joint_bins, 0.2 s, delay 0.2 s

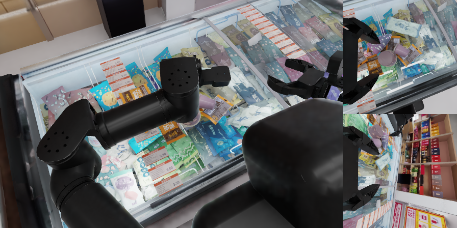R joints 23 -8 -46 -161 -25 63 38, 373 -329 171, 93 26 -26, 27 -96 0, 94. L joints -86 22 -84 -117 -4 72 -81, 413 -34 90, 9 -17 -98, -92 36 -15, 94. Camera 55 204 757, 46 -23 -86, -45 -89 0

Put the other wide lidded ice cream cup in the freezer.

128 128 128 128 128 128 128 255 128 127 129 128 128 129 128 254
